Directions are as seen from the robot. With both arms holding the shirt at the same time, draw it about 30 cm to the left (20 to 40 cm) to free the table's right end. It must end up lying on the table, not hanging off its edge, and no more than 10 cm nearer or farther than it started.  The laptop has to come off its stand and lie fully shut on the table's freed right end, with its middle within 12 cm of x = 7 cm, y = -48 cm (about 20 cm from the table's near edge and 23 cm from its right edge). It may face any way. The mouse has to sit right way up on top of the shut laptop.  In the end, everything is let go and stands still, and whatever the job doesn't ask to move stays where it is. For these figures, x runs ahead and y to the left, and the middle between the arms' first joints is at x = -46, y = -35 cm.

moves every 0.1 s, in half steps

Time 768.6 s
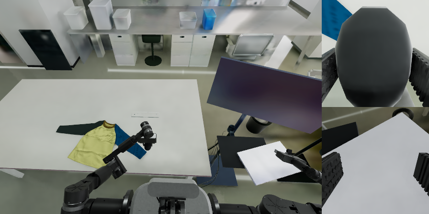C551 R721784371514566573593515468067e703684250 L470791395500600500600500496059e411762352

R514500419523540519500e488470451
R506490422525538521500e486466455
R500480424527534521500e484466457
R494478424525528521500e484468461
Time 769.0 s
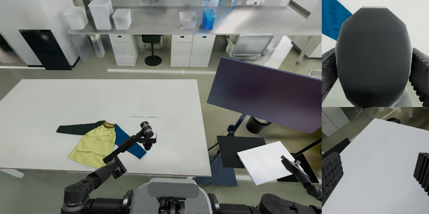C551 R722780356526553581577539449067e700678241 L470791395500600500600500496059e411762352

R491474432525524521500e484470465
R491474440523522519500e485474471
R490476452519516515500e487478477
R492480464513512511500e491484482
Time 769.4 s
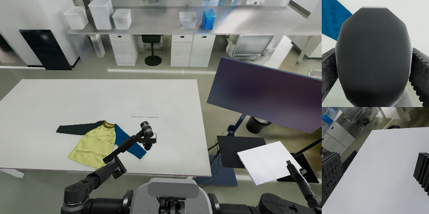C551 R720774346532543585564556447067e697673235 L470791395500600500600500496059e411762352

R495490478506506506500e494490490
R498498492e498496496
hold
hold
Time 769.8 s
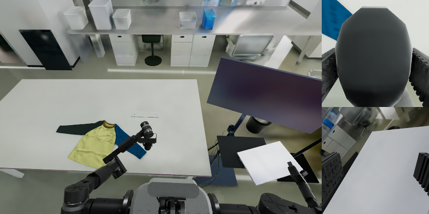C551 R720773344533542585561559447067e697672234 L470791395500600500600500496059e411762352

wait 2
R504502498502502502500e500500502
R514510495502504504500e505502514
R526522493504508504500e511506527
R537532486506510506500e516512543
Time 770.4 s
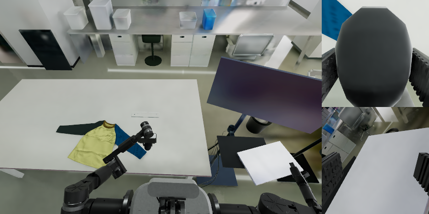C551 R724775342536539585557563447067e698673238 L470791395500600500600500496059e411762352

R543542484508510508500e519518555
R549546480510512506500e521526565
R545550478512508507500e521534573
R537550478514504509500e520542579
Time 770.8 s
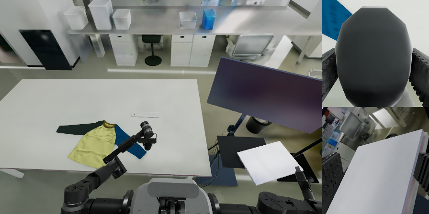C551 R734782339541533585549571449067e702677249 L470791395500600500600500496059e411762352

R531548479517500511500e518550581
R517548479519494513500e514560581
R503546478519488513500e510570580
R487548477517482517500e506576576
